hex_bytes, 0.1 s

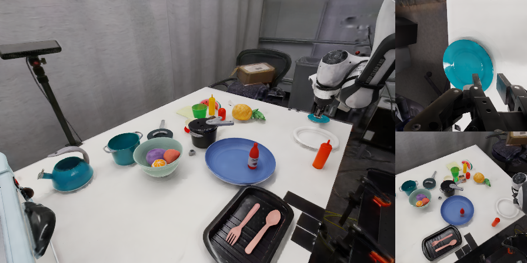R 572 439 826, 34 85 40, -56 53 -64, 26. Camera 496, -1 53 85, 100 2 0

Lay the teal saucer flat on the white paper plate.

7FC81683B800800800B55
